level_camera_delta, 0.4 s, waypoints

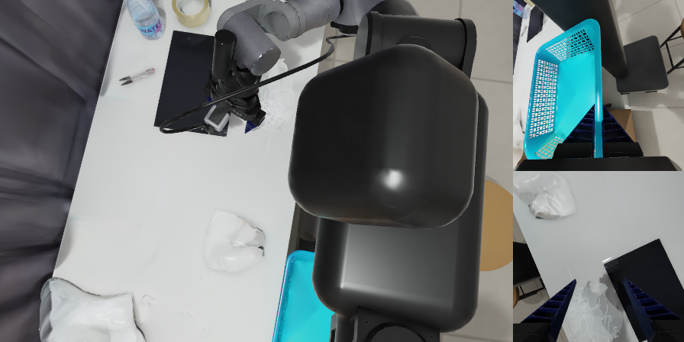R -64 937 276, -19 92 -33, -84 2 53, 89. L 232 988 -234, -24 75 62, 88 43 -18, 12. Camera 1059, 0 99 16, 100 0 0

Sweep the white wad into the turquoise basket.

R481500403496451502499 L524581499500499499488
